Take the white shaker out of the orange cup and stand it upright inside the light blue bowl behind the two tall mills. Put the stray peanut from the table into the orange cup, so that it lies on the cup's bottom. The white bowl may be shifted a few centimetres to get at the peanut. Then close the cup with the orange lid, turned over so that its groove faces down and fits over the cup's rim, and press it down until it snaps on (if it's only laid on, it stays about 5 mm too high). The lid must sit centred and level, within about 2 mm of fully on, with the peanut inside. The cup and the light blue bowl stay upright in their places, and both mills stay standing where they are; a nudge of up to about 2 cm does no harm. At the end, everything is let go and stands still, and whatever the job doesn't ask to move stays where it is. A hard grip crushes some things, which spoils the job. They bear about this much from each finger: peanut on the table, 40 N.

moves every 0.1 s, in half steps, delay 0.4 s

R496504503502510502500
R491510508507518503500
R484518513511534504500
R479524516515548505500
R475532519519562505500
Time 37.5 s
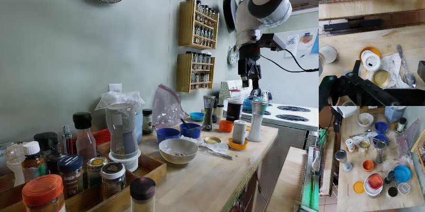C512 R589517410504596473422486439087e667417345

R473534519523570504500
R475536519527576503500
R477536519529578503500
R483536517531578500500
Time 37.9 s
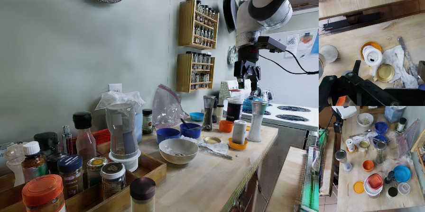C512 R587519412499597477414488450087e667417345

R488538514532578498500
R496540509533578494500
R503542506533578492500
R510544500535576489500
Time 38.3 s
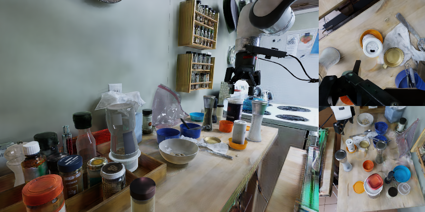C512 R582525416494599491402492481087e664418340

R518546497536576487500
R523546494535570483500
R527544493535566481500
R526536497530554484500
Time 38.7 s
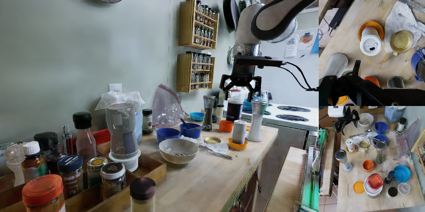C512 R580531417498600507402497517087e659419334

R525528501526544485500
R518518507517528491500
R512510508509518494500
R508504509506510497500
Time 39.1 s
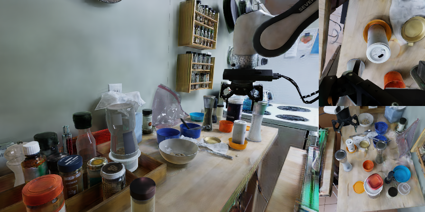C512 R582539414512597521413501549087e652421328

R505500507504506497500
R503500507
R503500506
R501500504
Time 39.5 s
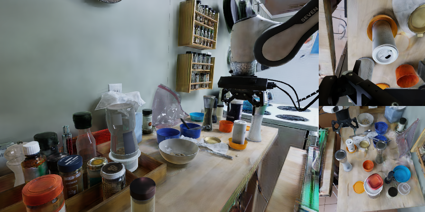C512 R584541413520595526420500560087e648422326

hold
hold
hold
hold
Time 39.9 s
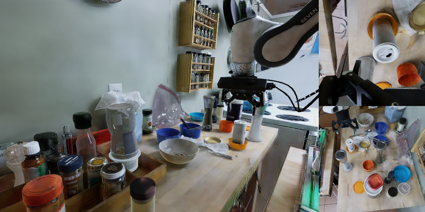C512 R585542414521594527421500562087e648422325

hold
hold
hold
hold
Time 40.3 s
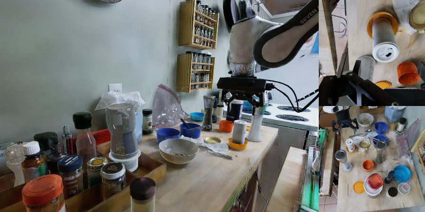C512 R584542414521594527422500562087e647422326

R505518505
R508536509
R510554512
R513568514
R512568510
R509564504
R504544501498500502460
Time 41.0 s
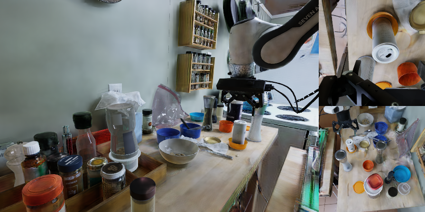C512 R585543415522594527422500562087e645421327

R502528500500500502460
R502514502500500502460
R500506502502498502460
R501502504503498504460
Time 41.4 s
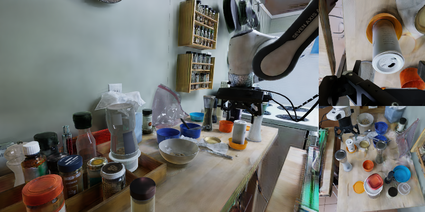C512 R586552416522594527422501562086e638418333

R501502504503498504460
R503502504502498502460
R504502501502500502460
R504502501502500502460
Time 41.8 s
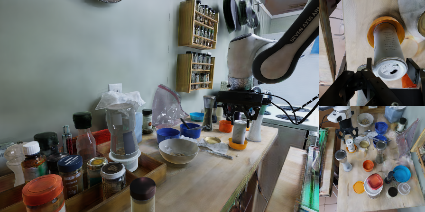C512 R586554416523594525422502563053e636417335

R504502501
R504502501
R506502499
R506502499
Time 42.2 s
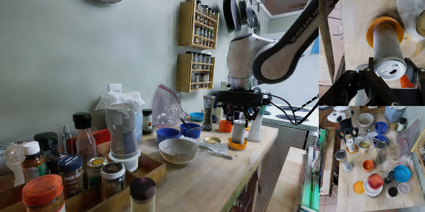C512 R586554416522594526422501562050e636417335

R506502499
R506502499
R504502499
R504502499
R504502499
R504502499
R504502499
R504502499
R504502499
R504502499
R504502499
R504502499
R504502499
R504472499
R506440499
R501396518500490500490
R496358535500480500490
R486340564500464500490
R481338585500452498490
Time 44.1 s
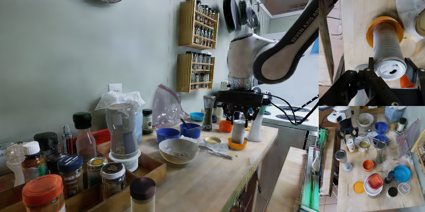C512 R586553417521594527422500562050e637417334

R482344597497444496490
R482354601495442495490
R482362609495440495490
R481368617497440494490
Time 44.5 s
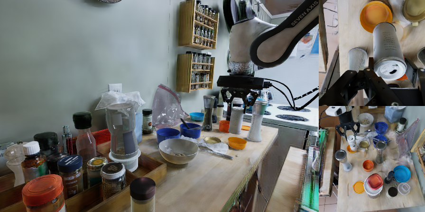C512 R584538424517594530416498555050e645420329

R477388628497440493490
R473404639499442492490
R466430653501444494490
R460448666505444495490
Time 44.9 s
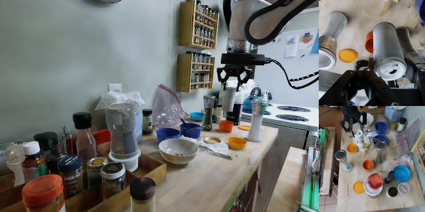C512 R581517440508593536404497529050e648420329

R458472677507448497490
R457486681509450496490
R457496685510452498490
R457500685512452500490
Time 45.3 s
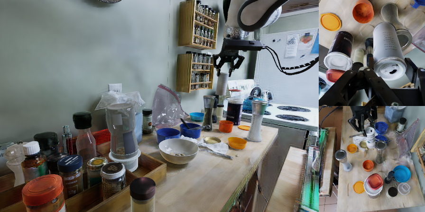C512 R577503459499591540400498502050e646416339

R468526665510462500490
R476552643508470499490
R481572605504480497490
R487580580502486498490
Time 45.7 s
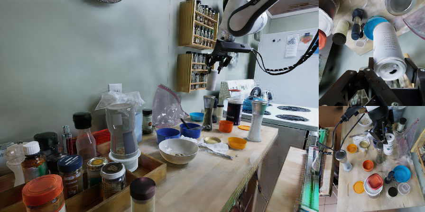C512 R572501483489589545402499478050e640411358

R494554552500492498490
R499524537502494498490
R503498526502496498490
R506484519503496495490
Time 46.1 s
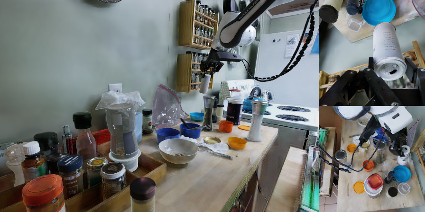C512 R569509501482587547406499466050e635412377

R509480515501496496490
R508484513
R510488508
R507494503
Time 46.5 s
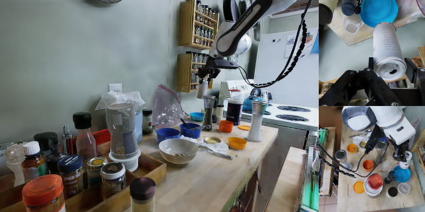C512 R567516505481587546406498465050e632414384

R504498497
R501500496
R499502494
R499502494
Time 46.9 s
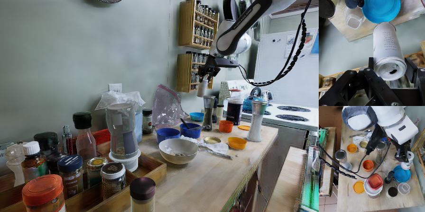C512 R568514507481586547407500464050e632414384

R497500496
R497500496
hold
hold
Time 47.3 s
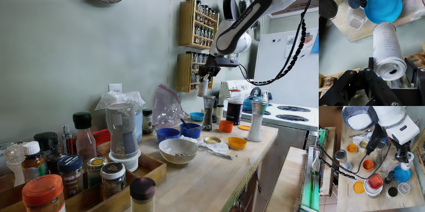C512 R568514507482587546407501463050e632414384

hold
hold
hold
R496532503
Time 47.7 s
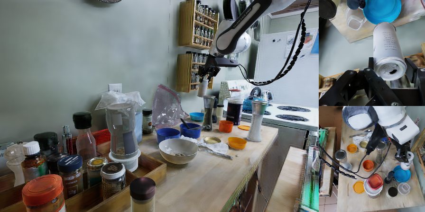C512 R568514507482587546407500463050e632414385

R493564507
R490604510
R487634517
R485646517
R483648515498502502490
R481630520488502500490
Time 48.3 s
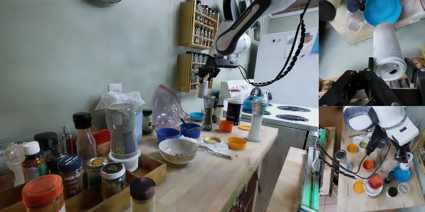C512 R568517506482588545407500463050e632414387

R477612527481502495490
R474582535481502495490
R474566535481502495490
R479550528486500499490
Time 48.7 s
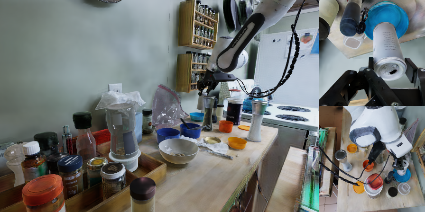C512 R568537507484589543407502462050e627419397

R484540521490500500490
R488528514
R492518510
R493512505498500502514
